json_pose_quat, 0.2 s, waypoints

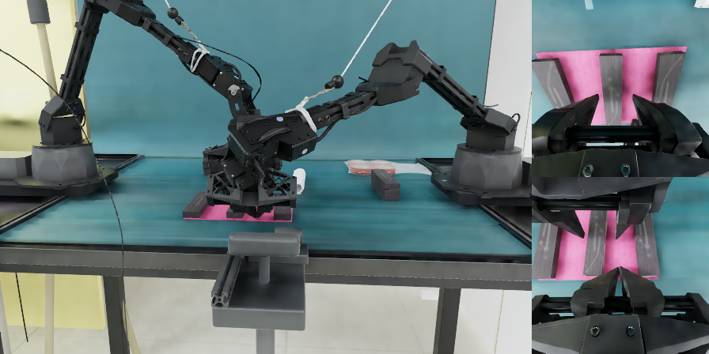R -179 9 15, 71 -1 -70, -1 -100 0, 0. L -108 42 22, 0 -2 -100, -5 -100 2, 54. Camera -936 -62 265, 97 7 -23, 7 -100 0
{"right": {"position": [-0.179, 0.009, 0.015], "rotation": [0.001, 0.922, -0.006, 0.387], "gripper": 0.000}, "left": {"position": [-0.108, 0.042, 0.022], "rotation": [0.011, 1.000, -0.023, 0.000], "gripper": 0.054}}

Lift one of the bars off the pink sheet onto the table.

{"right": {"position": [-0.178, 0.007, 0.006], "rotation": [0.004, 0.921, -0.004, 0.390]}, "left": {"position": [-0.109, 0.047, 0.017], "rotation": [0.007, 1.000, -0.025, 0.003], "gripper": 0.053}}
